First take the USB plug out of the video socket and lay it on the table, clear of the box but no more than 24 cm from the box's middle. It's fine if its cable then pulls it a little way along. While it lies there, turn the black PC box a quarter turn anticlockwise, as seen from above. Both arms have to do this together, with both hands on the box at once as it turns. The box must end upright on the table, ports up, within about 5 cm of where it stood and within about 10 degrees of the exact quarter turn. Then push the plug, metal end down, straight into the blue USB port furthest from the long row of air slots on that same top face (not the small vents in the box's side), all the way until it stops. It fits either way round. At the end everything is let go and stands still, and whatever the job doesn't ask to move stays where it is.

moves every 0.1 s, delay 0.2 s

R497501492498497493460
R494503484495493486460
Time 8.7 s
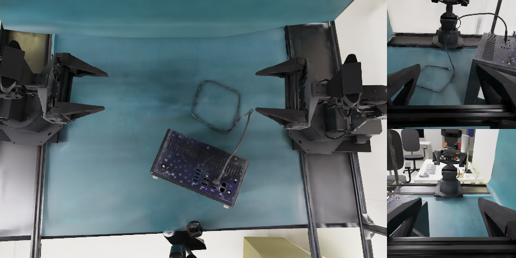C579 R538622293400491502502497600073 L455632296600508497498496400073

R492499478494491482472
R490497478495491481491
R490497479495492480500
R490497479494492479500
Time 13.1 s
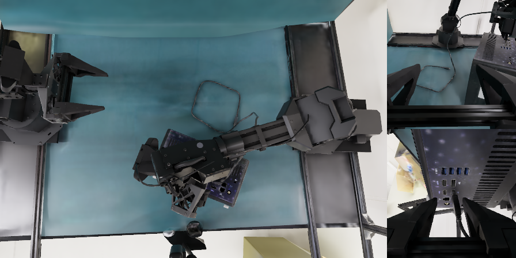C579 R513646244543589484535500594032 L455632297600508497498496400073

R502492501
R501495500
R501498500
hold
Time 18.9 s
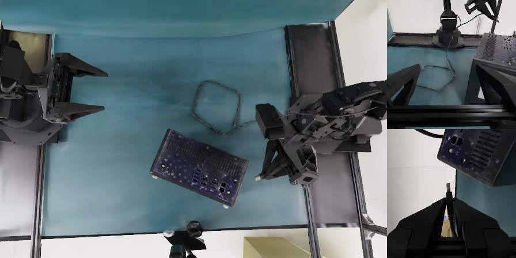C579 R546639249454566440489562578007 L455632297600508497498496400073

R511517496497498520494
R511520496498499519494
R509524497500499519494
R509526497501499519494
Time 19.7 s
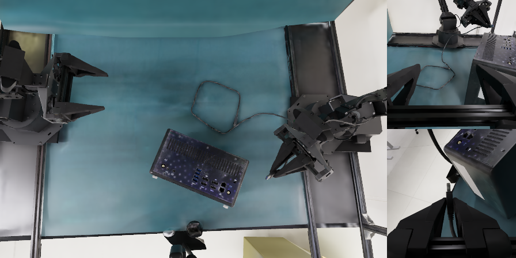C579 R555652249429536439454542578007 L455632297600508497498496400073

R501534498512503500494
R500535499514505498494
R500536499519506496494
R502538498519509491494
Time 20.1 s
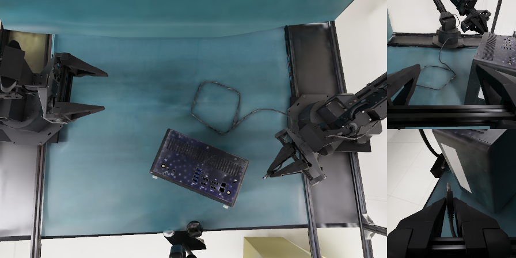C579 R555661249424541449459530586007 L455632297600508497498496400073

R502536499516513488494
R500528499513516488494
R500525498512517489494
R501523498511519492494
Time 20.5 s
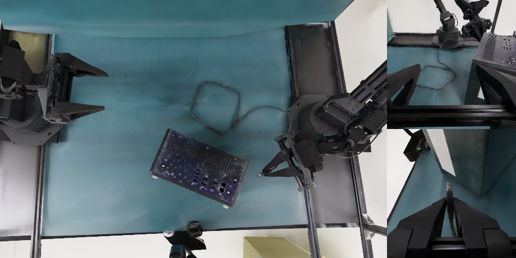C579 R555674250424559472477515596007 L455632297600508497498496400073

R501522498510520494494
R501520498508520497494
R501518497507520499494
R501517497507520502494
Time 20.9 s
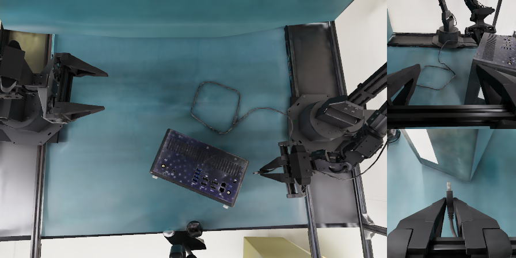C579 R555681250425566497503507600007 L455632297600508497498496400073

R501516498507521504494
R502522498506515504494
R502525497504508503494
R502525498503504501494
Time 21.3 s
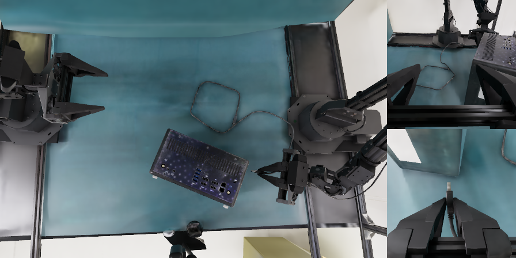C579 R555686250424563517525503597007 L455632297600508497498496400073

R502521497503502501494
R502514497
R502512497
R501511497
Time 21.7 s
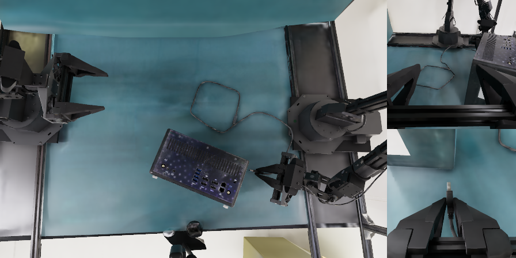C579 R555693250425562522530502595007 L455632297600508497498496400073

R501512498
R501511498
R502511498
R502511499
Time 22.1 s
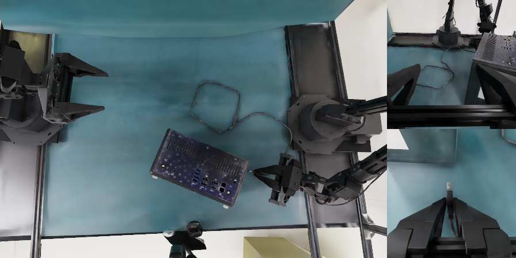C579 R555696250425562522530503595007 L455632297600508497498496400073

R502511499
R502507499
R502505499
R502503500
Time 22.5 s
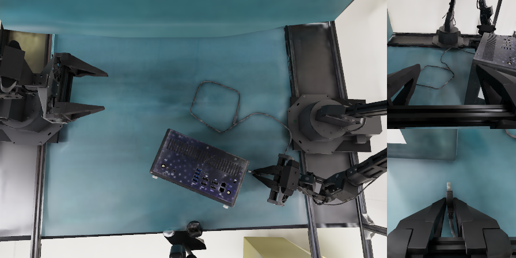C579 R555698250425562522530503595007 L455632297600508497498496400073

R502503499
R502503500
R502503499
hold
hold
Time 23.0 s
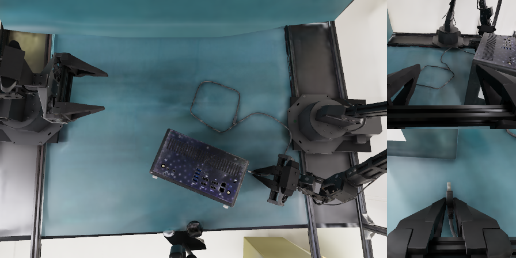C579 R555699250424562522529502596007 L455632297600508497498496400073

hold
hold
hold
hold
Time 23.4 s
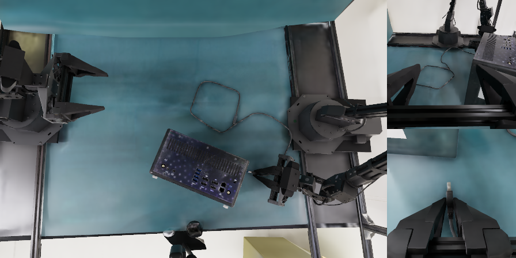C579 R555699249424561522529501596007 L455632297600508497498496400073

R500500500500500500518 L500500500500500500460
R500500500500500500518 L500500500500500500460
R500499500500500500514 L500500500500500500460
L500500500500500500460
L500500500500500500472
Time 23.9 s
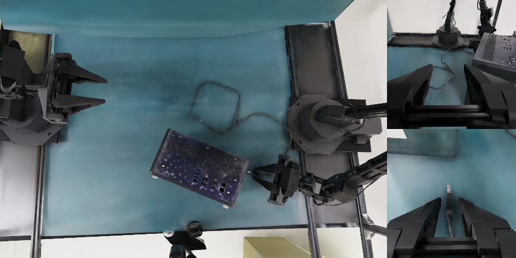C579 R555699249424561522529501596023 L455632297600508497498496400029

L500500500500500500490
hold
hold
hold
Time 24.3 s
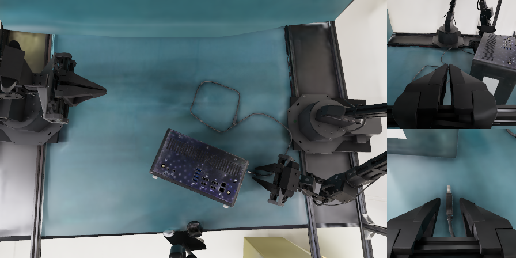C579 R555699249424561522529501596024 L455632297600508497498496400000

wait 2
R500486500498498499500
R500471500495495499500
R500472502495496499500
R500480505491494498500
R500485505487491497500
R500485504484489498500
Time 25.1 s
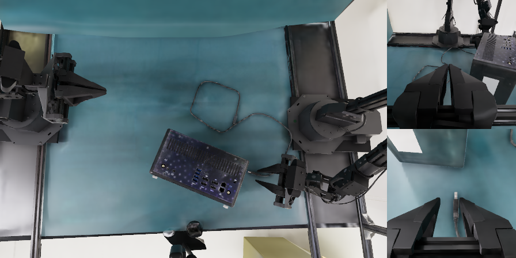C579 R555688248424564509521511597024 L455632297600508497498496400000

R500485503483489500500
R501485502482490501500
R501486503481491501500
R501487503481493501500
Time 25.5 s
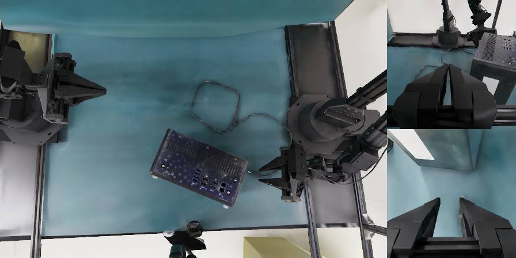C579 R555682248424564487510531595024 L455632297600508497498496400000

R501487502481495501500
R500488502481497501500
R500489501481498500500
R499490500481499498500
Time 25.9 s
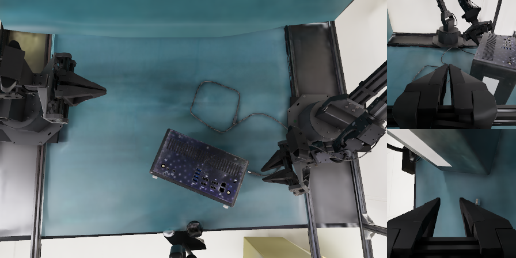C579 R555674249424555465504557582024 L455632297600508497498496400000

R499491499482499496500
R498492497484501493500
R497493496486502491500
R495491492486503488500
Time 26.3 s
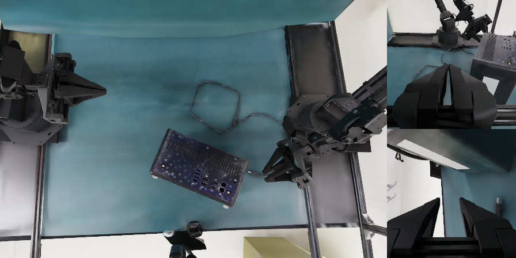C579 R554669249425547453508577564024 L455632297600508497498496400000

R491487490487503487500
R490488487487504484500 L507502499506501505500
R490489486487505483500 L514505497512503511500
R489491485488505482500 L520504496516504513500
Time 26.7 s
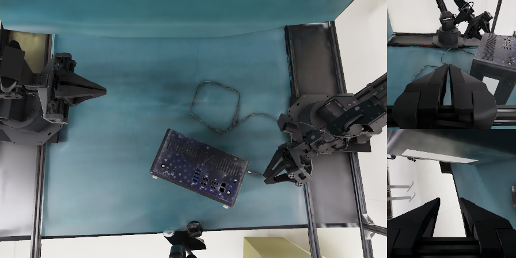C579 R553665246431550447524584548024 L455633296599510497498497400000

R489493485490505481500 L521502496517505514500
R489493484492505481500 L521501496516507514500
R489495484494504481500 L521501495516508514500
R487495484497505481500 L521501495513509514500
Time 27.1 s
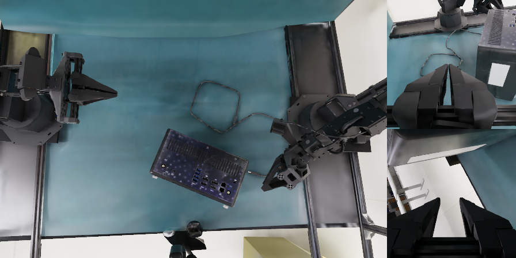C579 R550662240441557443550581530024 L463637296595532497490521403000

R487494483498507480500 L522500495510509513500
R486494482502508481500 L522499495510509513500
R487494480505508482500 L522499494511510513500
R486493479507510485500 L522499494511511513500
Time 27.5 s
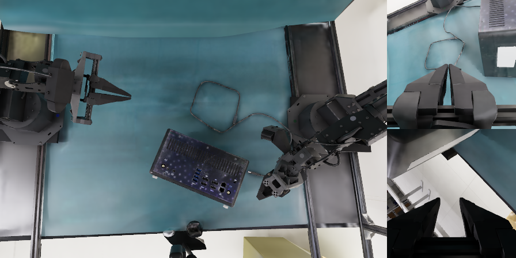C579 R546660236450568446570568521024 L470639295588548494476532408000

R484494479508511486500 L522500495511512513500
R482494480510513488500 L523499495509513513500
R481494482511514489500 L523500495508514513500
R481495485511515491500 L523499494506516512500
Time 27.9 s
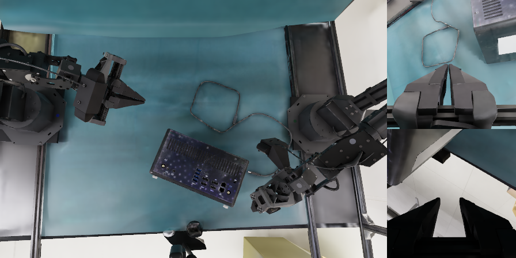C579 R542659228458581458585551513024 L477642293576565490456538418000

R480496487512516493500 L524498494504516511500
R478497491512517494500 L524499493502517511500
R478498493512518495500 L524499492501518511500
R477498497511518496500 L522500492498518511500
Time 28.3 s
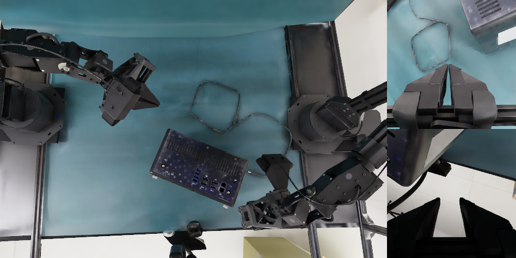C579 R536658224461589478591540501024 L486646291560578481435534432000

R478498499511519497500 L521502491496518510500
R479499503511519497500 L517504490494518510500
R480500505512519497500 L514506489494518510500
R480500508512519498500 L510507488492517511500
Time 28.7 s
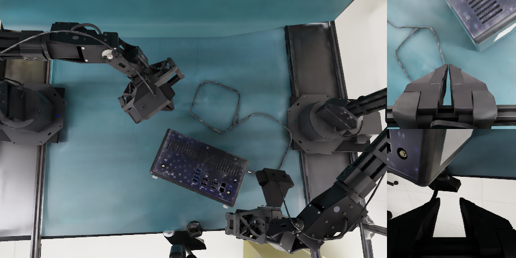C579 R528659223463593502591536482024 L494652289538586466415519451000

R480500509512519498500 L507508488491516511500
R480499510509514499500 L504505489492512507500
R481499510505509499500 L502502490494507502500
R483498510503506500500 L502498490496504500500
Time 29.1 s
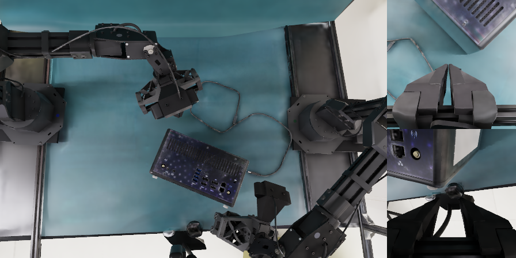C579 R522660225468593519588537470024 L496660286520587455407502464000

R484498510502505500500 L502495492497503499500
R488498508501504500500 L501495492498503499500
R489497507501503501500 L501493492498503498500
R489497508501503501500 L501492491497503498500
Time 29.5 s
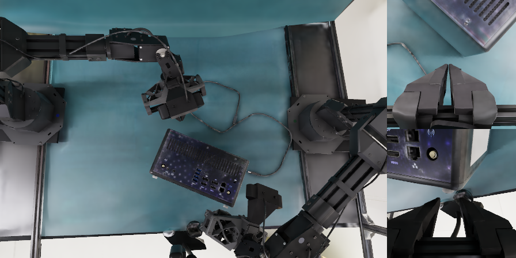C579 R518661226469592522587537467024 L497664285517587453406500466000

R490497508502503500500 L501492491497503498500
R490496507501503500500 L501491491498502498500
R493496506 L501489492498502497500
R495496505 L500488493498502497500
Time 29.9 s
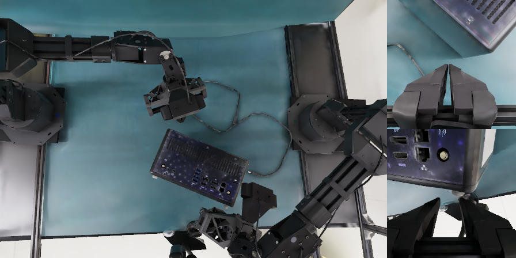C579 R515662228470592524586537466024 L497666285515586451406498467000

R497495504 L500486492499502497500
R497496504 L500486493499502497500
R497496504 L499487494499502497500
R497495504 L500486493499502497500
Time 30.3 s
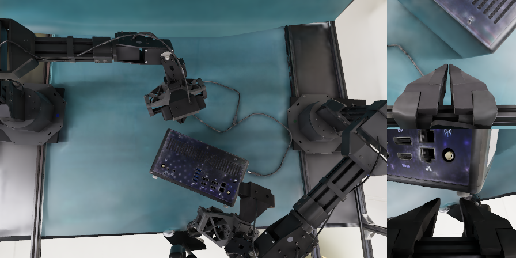C579 R515662228470592524586537465024 L497667285515586451405498468000

R498496504 L500487494499501497500
R499498502 L500487496
L499489498
L499492499
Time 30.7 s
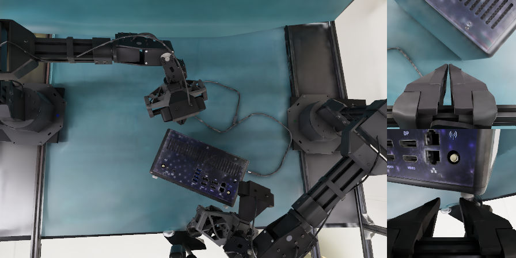C579 R514661229470592525586537465024 L497665283516585450405499469000

L500496500
hold
hold
hold
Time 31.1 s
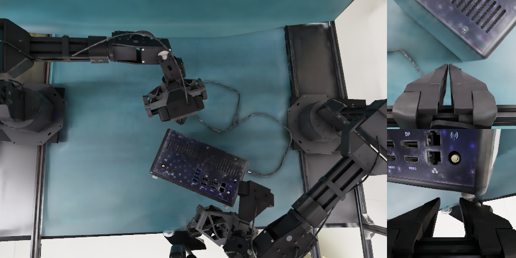C579 R514661229470592525586538465024 L497663283517585450405500469000

R500499506500499501476 L498500491
R500498513500500501476 L495501482
R502498518500500500489 L493503473
R502498522 L491507471
R507499517501495499500 L490507479499496502500
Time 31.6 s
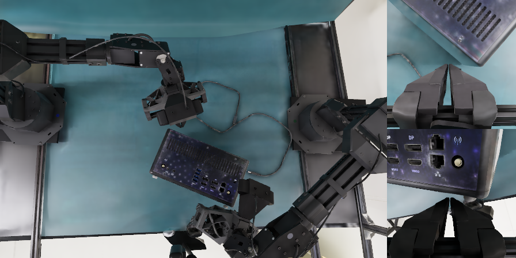C579 R514660231469592524586538465000 L497662278517585450405502469000

R512500515502490498500 L485507482499494502500
R513500515503487497500 L482507480499494502500
R514501514503487497500 L481507479499494503500
R515501515503487497500 L482507478500493503500
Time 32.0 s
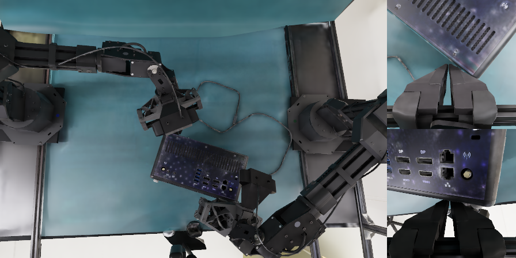C579 R516659234467592521589538476000 L494662275522585452408502461000

R515502515503486496500 L483506479500493502500
R514502515504486497500 L484508478500494502500
R513502516504487497500 L484509480500493502500
R512501517504487497500 L485509481500493502500
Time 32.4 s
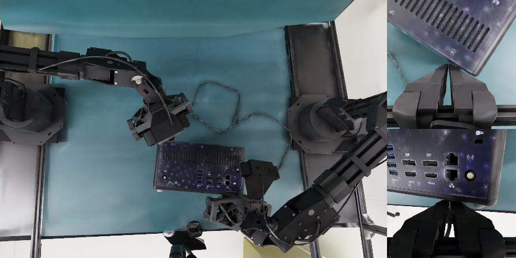C579 R521657237465592517593536497000 L490662270528585455413502450000

R512502517504487497500 L485507481500493502500
R511503518503487498500 L486507481500493502500
R511504518503487498500 L488509481500493502500
R510504520504487498500 L489510481500493502500
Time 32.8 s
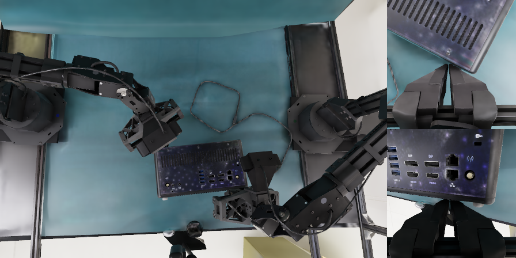C579 R525656240464592513593534516000 L486662266533584457419502441000

R510504521504488497500 L489509482500493502500
R508505522505488498500 L489509481500493502500
R507505521504488498500 L490510481501493502500
R507505521504487498500 L491509481501493502500
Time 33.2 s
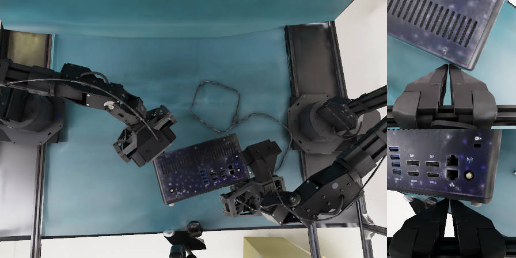C579 R528655243462592510589533533000 L485662262537584460425501434000

R506504522505488498500 L493508482501493501500
R505504522505488499500 L494510482501493501500
R505505521505488499500 L496510482501493501500
R504506521504487499500 L497509483501493501500
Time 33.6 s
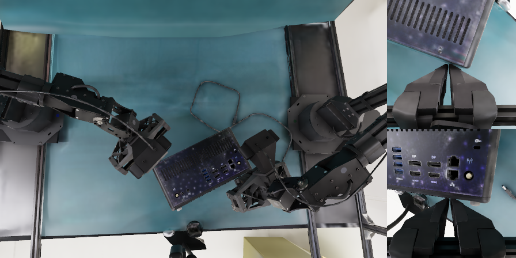C579 R530654248461592507581531550000 L483662257541584464433500426000

R503506521504487499500 L498509483501493501500
R502506522504488499500 L500510483501493501500
R502506522504488499500 L502512483502493501500
R501506521504488499500 L505512484502493501500
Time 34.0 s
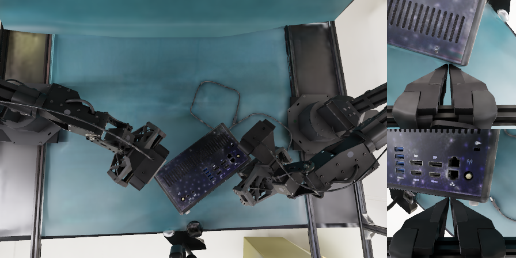C579 R532653252459591502569529566000 L483662252544584468441499419000

R500506520504488499500 L507513483502492501500
R499506519504488500500 L509512484502492500500
R498506519504488500500 L509510485502493500500
R498506518503489500500 L510508487502494500500
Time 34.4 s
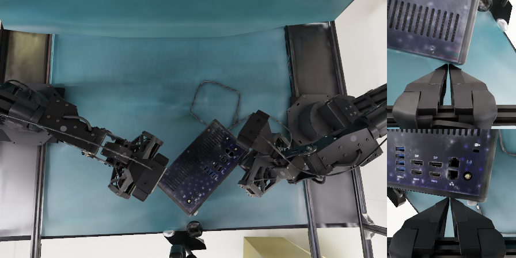C579 R533653257458591499555526579000 L483663248546584473451499413000

R498506516503491500500 L510508490502494500500
R498506514502493500500 L510509492502495500500
R498506512502493499500 L510509493502495500500
R497507512502493499500 L510510494502494500500
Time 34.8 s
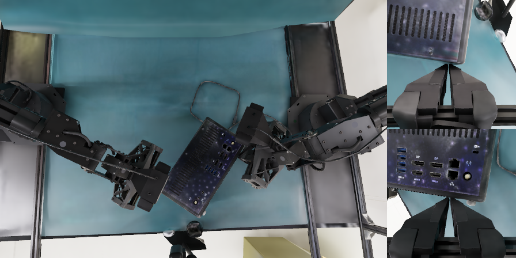C579 R533652261457590495540524588000 L485662244549584477459498409000

R497507511501493499500 L509509494502494500500
R497507509501495499500 L509508495502496500500
R498507507 L508509498503498500500
R498507504 L506509499
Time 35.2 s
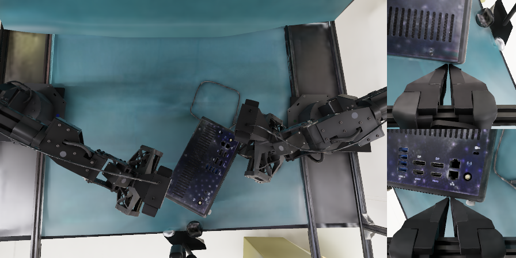C579 R532651263457590492531523592000 L487662242550584480465498406000

R498507503 L505510501
R498507503 L505509500
R500500500500500500500 L500500500500500500500
hold
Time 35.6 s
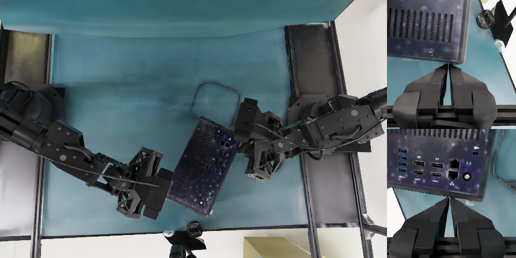C579 R532651264457590492531523592000 L487662241550584481465499406000

hold
hold
R500502499
R499501498
R500502499
R500502499
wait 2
R513501492497499502537 L497493509500500495500
R526501485495498504537 L493488517500499491500
R527502486495498504526 L493488518499499492500
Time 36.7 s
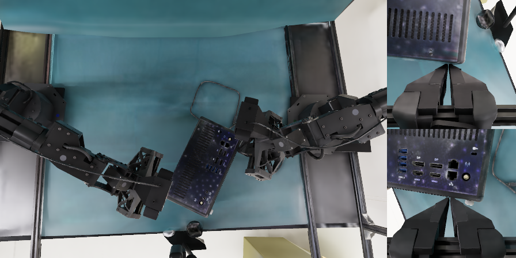C579 R533651264456589492531524592010 L487661242552583480465500406000

R522504488492495507508 L495489518498499489500
R518506491488494510500 L499491521496498485500
R516509491485493512500 L504488523493497482500
R515512492484493513500 L506486523491498482500
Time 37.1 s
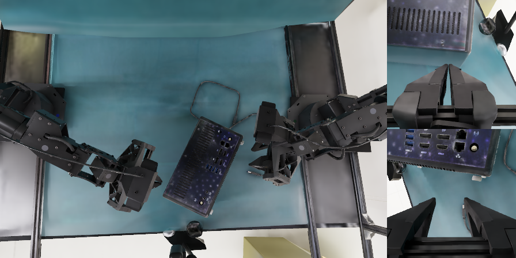C579 R542651259450584479523536590036 L485655247564574478466502406000

R514517494485494514500 L508487522490499483500
R513519494486494514500 L511486522490500483500
R512522495488494516500 L514488522490500482500
R511524496489495517500 L516489523490500482500
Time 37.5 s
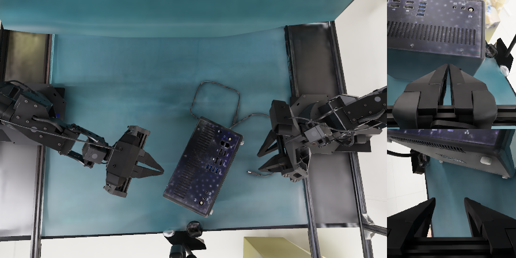C579 R547655256439568459505554584036 L488648253579554471466499406000

R510526497496496516500 L522495521491502482500
R510528498501498515500 L527501518495505482500
R512530496507497514500 L531513515498508483500
R514532495512495512500 L532518512498510484500
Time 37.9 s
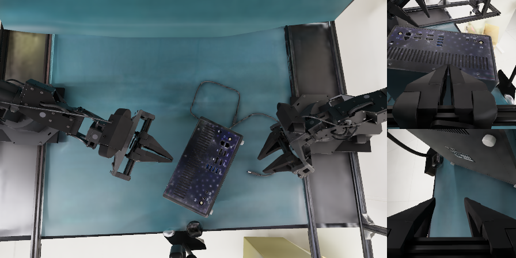C579 R551663255428550452484556582036 L497641260589525463462497407000

R513533495516495508500 L521517509499507491500
R513534494520495505500 L510511506500502497500
R512533496521500499500 L504507503
R511532498520505493500 L503507501
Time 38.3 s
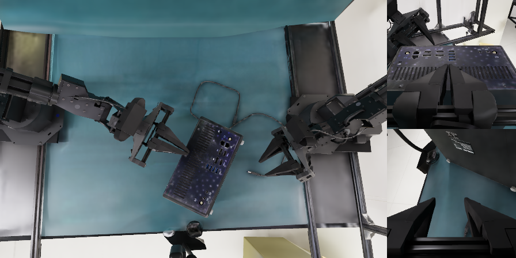C579 R555671252424548456473540588036 L502644263589514456456501410000

R509528500518511491500 L503508500
R506523498515515491500 L503507501
R505520498514517493500 L502505501
R503519499512518495500 L501502501
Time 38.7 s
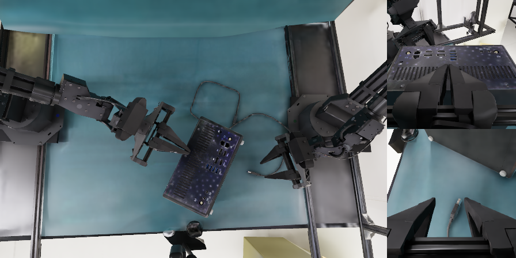C579 R558681251426562476485520597036 L503645263589515456456501410000

R502517500511519498500
R502515500509520500500
R501509499505513501500
R500508499503508502500
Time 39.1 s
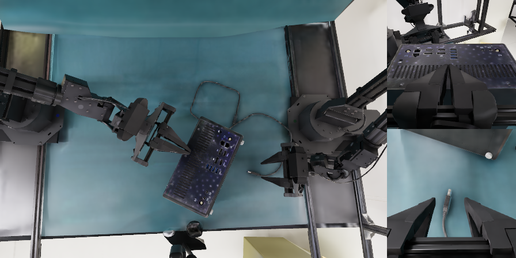C579 R558688251426567505511505599036 L503646263589515457456500410000

R500507500502506502500
R500508500502505502500
R501508499502504502500
R501508499502504502500
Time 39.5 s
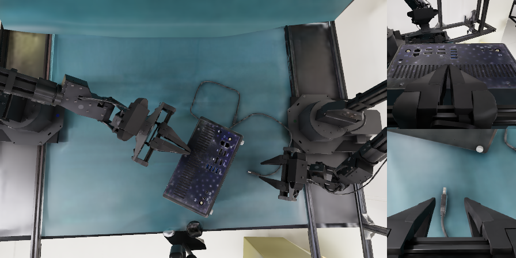C579 R558691252426565513520503598036 L503646263589515457456500410000

R501507499501504502500
R500505499501503501500
R500502500
hold
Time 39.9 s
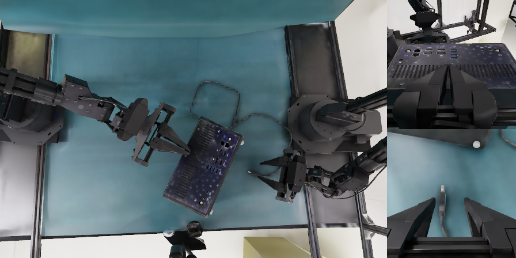C579 R558694252425564518524501597036 L503646263589515457456500410000

hold
hold
hold
R498502499499500501489
R497504496499499500489
